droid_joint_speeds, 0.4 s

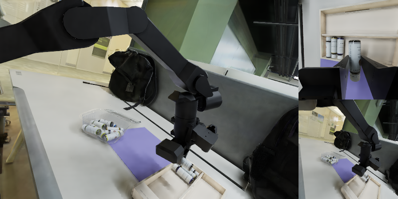R joints -18 143 125 -52 5 67, 532 -187 99, 30 -19 -94, -95 -10 -28, 18. Camera 131 -315 329, 76 61 -24, 65 -68 34

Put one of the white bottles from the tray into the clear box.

[0.00, 0.00, 0.00, 0.00, 0.00, 0.00, 1.00]
